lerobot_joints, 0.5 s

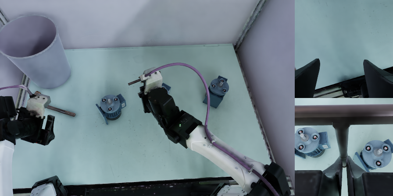R joints 46 85 67 -6 17 8, 343 -8 241, 82 43 -38, 47 -88 0, 7. L joints 22 59 59 -66 16 33, 199 355 175, 48 -12 -87, -25 -97 0, 70. Camera -41 -21 926, 47 0 -88, 4 -100 2
{"right_j1.pos": 46.1, "right_j2.pos": 84.8, "right_j3.pos": 66.9, "right_j4.pos": -6.2, "right_j5.pos": 17.0, "right_j6.pos": 8.3, "right_grip.pos": 8, "left_j1.pos": 21.6, "left_j2.pos": 59.1, "left_j3.pos": 59.0, "left_j4.pos": -66.1, "left_j5.pos": 16.0, "left_j6.pos": 32.9, "left_grip.pos": 77}

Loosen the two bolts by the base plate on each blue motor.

{"right_j1.pos": 47.3, "right_j2.pos": 83.0, "right_j3.pos": 64.1, "right_j4.pos": -12.6, "right_j5.pos": 42.4, "right_j6.pos": 22.0, "right_grip.pos": 0, "left_j1.pos": 21.6, "left_j2.pos": 59.1, "left_j3.pos": 59.0, "left_j4.pos": -66.1, "left_j5.pos": 16.0, "left_j6.pos": 32.9, "left_grip.pos": 78}
